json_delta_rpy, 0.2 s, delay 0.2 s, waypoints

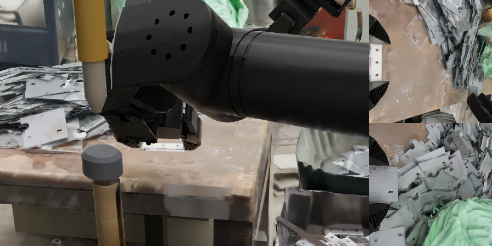R 533 -102 72, 64 3 -77, 3 -100 -1, 56. L 566 180 48, 18 -74 -65, -97 -23 0, 57. Camera 254 887 387, 34 -86 -38, -93 -36 -2

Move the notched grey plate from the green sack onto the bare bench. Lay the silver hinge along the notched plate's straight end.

{"right": {"position": {"x": 2.0, "y": 28.3, "z": -6.6}, "rotation": {"roll": -0.5, "pitch": -0.2, "yaw": -0.1}, "grip": 0.45}, "left": {"position": {"x": -0.7, "y": 5.7, "z": 0.2}, "rotation": {"roll": 0.0, "pitch": 0.0, "yaw": 1.5}, "grip": 0.46}}
